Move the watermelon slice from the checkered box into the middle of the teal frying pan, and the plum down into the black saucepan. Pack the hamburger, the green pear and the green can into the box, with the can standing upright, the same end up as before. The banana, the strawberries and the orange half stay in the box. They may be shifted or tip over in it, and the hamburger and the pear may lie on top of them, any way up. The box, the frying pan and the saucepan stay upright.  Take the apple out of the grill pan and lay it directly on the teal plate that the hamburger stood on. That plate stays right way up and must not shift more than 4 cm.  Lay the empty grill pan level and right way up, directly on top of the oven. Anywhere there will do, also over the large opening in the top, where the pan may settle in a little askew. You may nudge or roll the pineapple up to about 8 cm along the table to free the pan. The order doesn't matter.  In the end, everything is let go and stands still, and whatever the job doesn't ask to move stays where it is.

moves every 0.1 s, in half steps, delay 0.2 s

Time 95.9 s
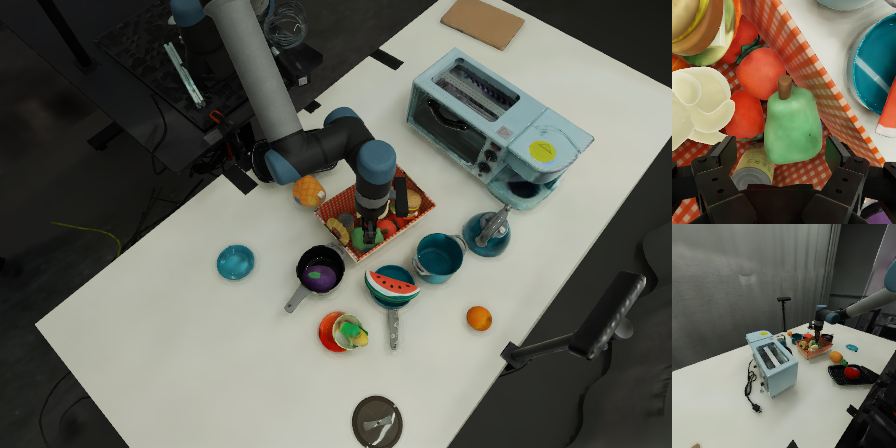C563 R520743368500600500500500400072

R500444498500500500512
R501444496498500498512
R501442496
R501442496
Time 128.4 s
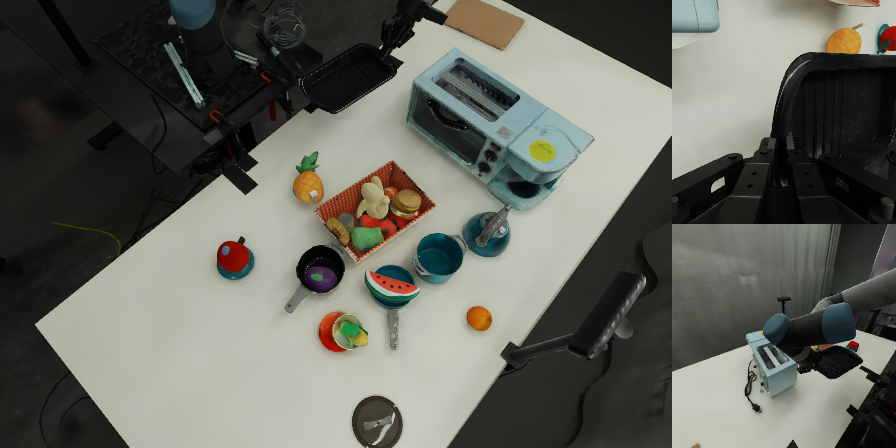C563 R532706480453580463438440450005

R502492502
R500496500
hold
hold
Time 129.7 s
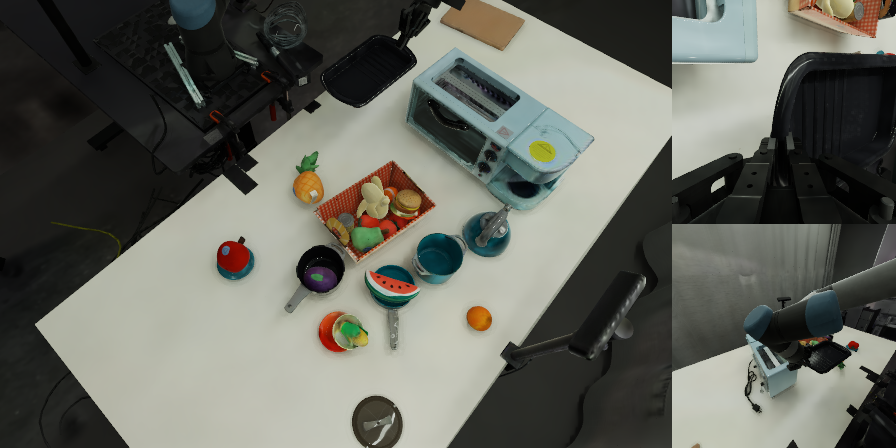C563 R548700481458580458443441443005

R726490517500456500495
R718494525500456502495
R700500530500458502495
R677506533498462502495
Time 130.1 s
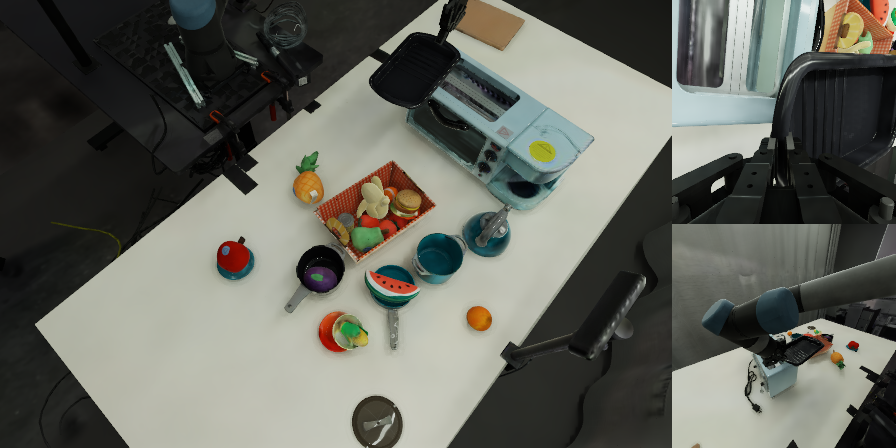C563 R575697482467581451454441434005

R650510533498466502495
R618512530498472502495
R585514525500480502495
R554514516500486502495
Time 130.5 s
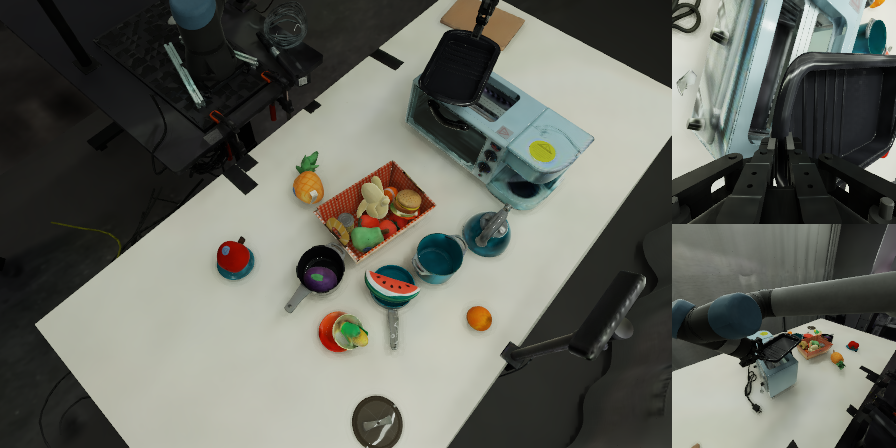C563 R596696486475580446465440428005

R530514511500492502495
R515514505
R508512502
R504512501
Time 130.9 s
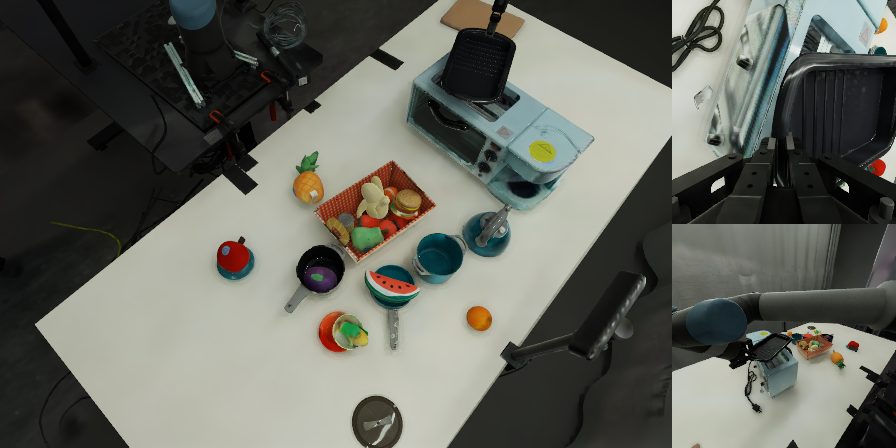C563 R602697488478580444469440426005

R502512500
R502512500
R500510500
R500506500
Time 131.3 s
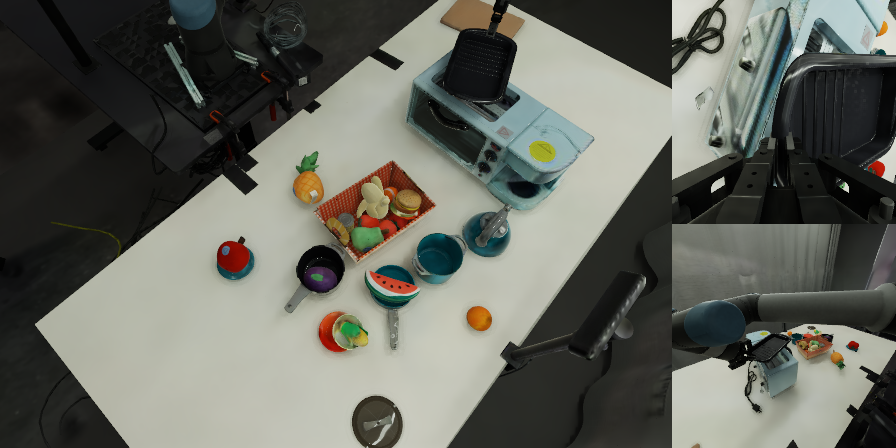C563 R603698488477580444469440426005

hold
hold
hold
hold
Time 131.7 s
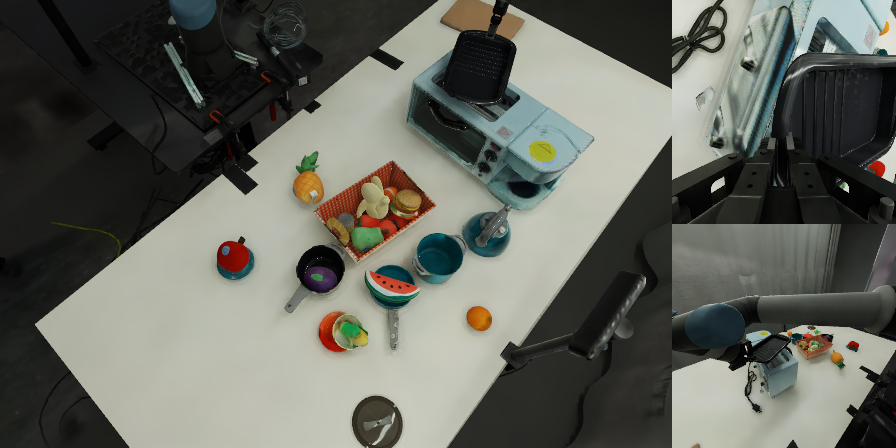C563 R603699488477580444470440426005

R500510500
R500522500
R498534500
R498542500
R498548500
R498548500
R500540500
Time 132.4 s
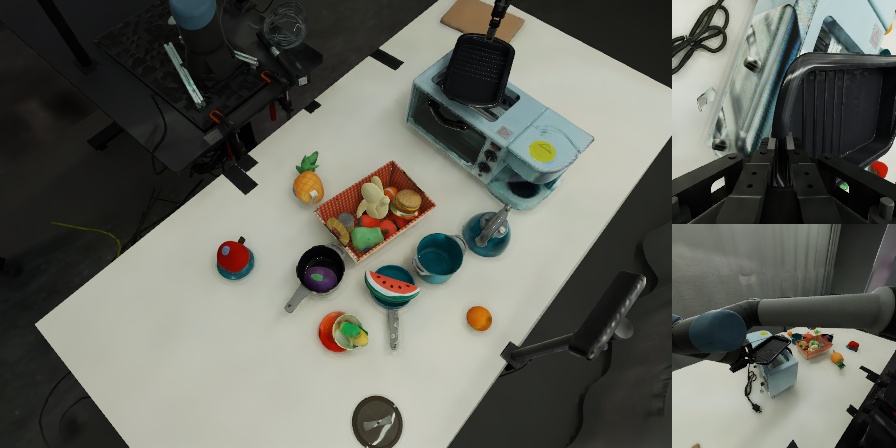C563 R603702488477580444469440426005

R500532500
R500524500
R498520500
R498516500
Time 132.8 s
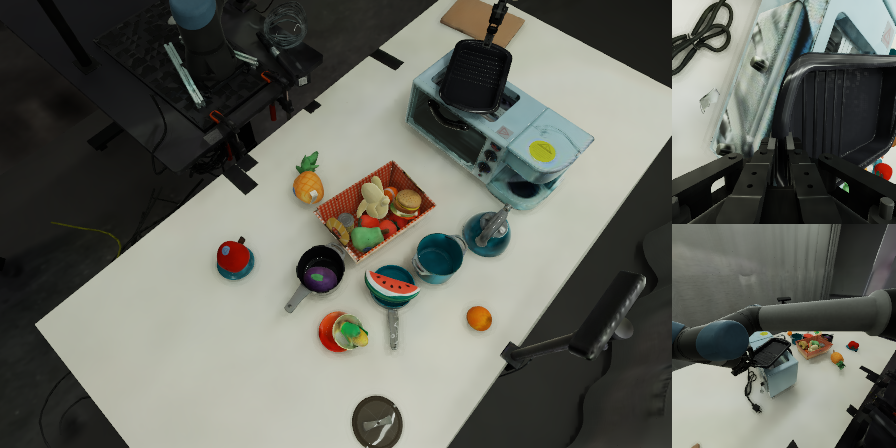C563 R603707488477580444469440426005

R498512500
R498508500502502500529
R500506500502502500529
R500504500502502500529
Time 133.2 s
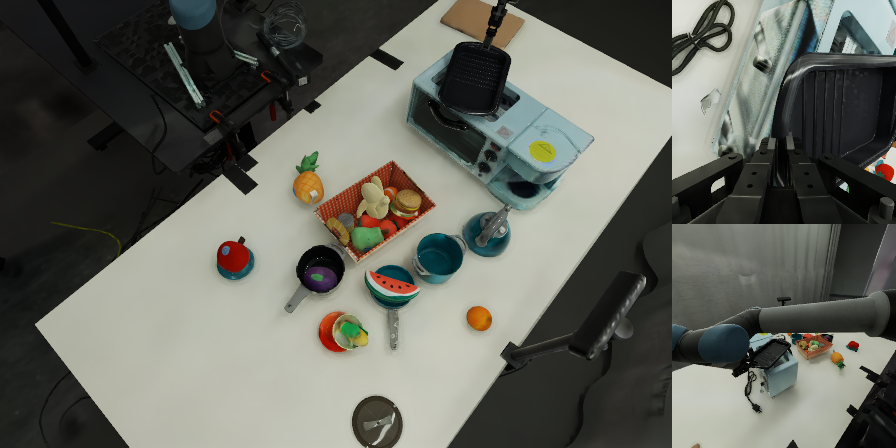C563 R603708488477580444469440426005

R500502500500502500529
R500500498500500500520
R500498498500500500505
hold
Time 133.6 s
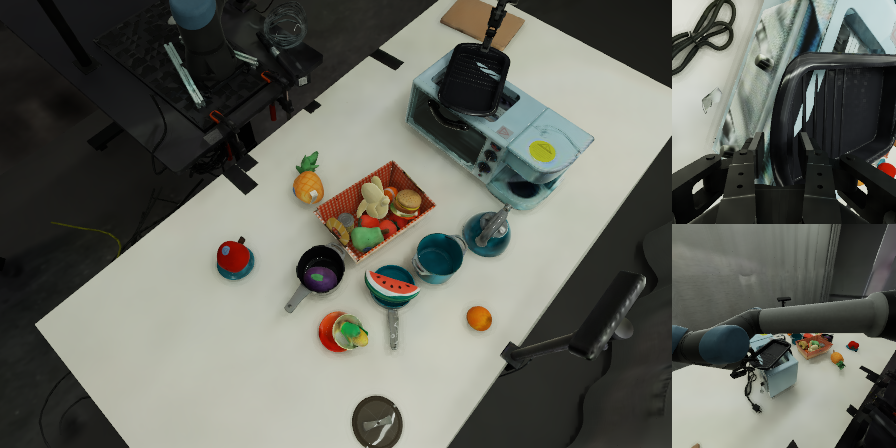C563 R602709488477580445469440426034

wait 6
R501488504
R502476509
R504466511
R505458515
R507456516
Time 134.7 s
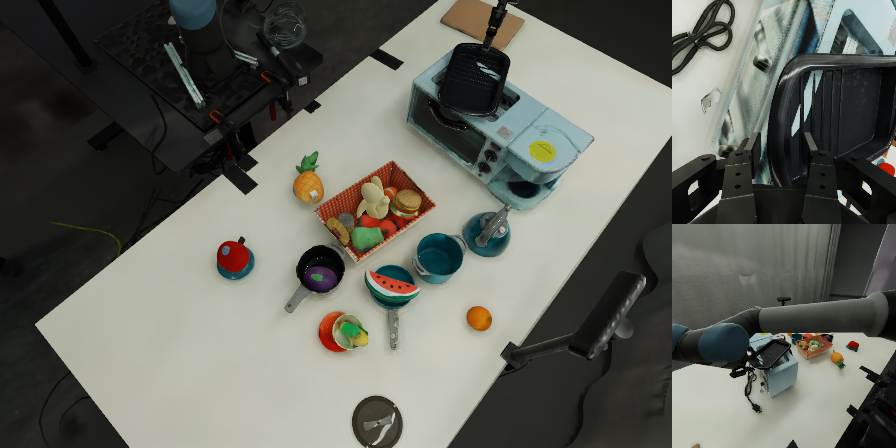C563 R603707488477580445469440426034

R506456518
R506460518
R505460515500500500540
R503458513500500500540
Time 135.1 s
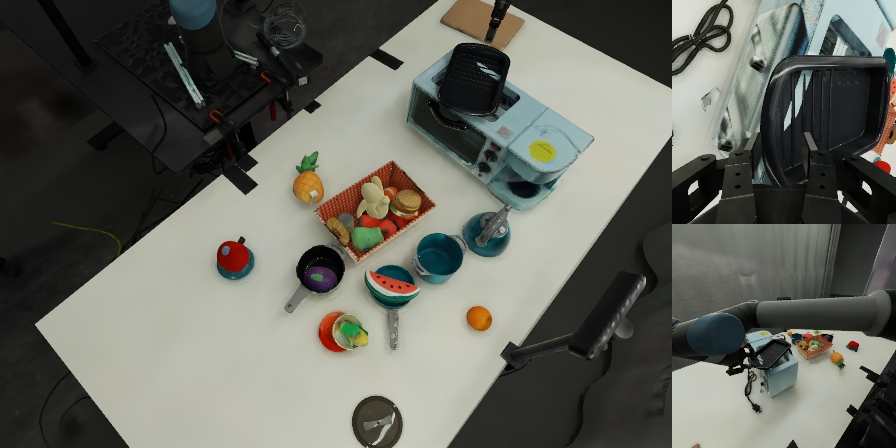C563 R603701490477580445469440426034

R503456513500500500540
R503456513500500500540
R503456513500500500540
R503456513500500500525
